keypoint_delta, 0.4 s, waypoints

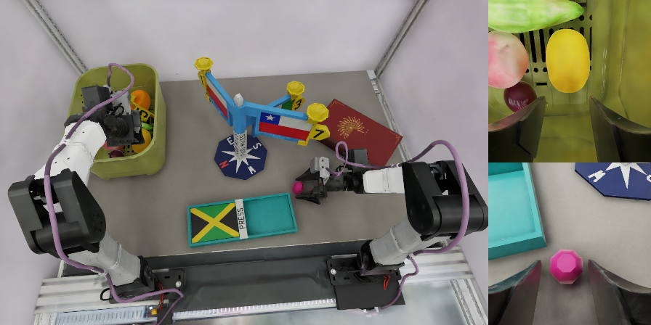R 174 791 306, -94 33 10, 11 0 99, 58. L -361 701 434, -5 85 53, 100 0 9, 54. Camera 816, -1 89 45, 100 1 0

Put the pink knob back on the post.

R501501500500502497502501506 L500500500504500500496500500
